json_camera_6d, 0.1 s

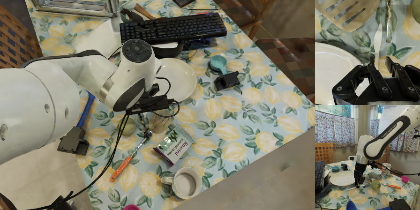R -65 -27 791, -5 29 96, -98 18 -10, 29. Camera 717, 0 -45 -89
{"arm": {"position": [-0.065, -0.027, 0.791], "rotation": [0.207, 0.938, -0.277, -0.977, 0.184, -0.105], "gripper": 0.029}}

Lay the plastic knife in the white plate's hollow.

{"arm": {"position": [-0.062, -0.029, 0.794], "rotation": [0.205, 0.939, -0.276, -0.978, 0.185, -0.097], "gripper": 0.028}}
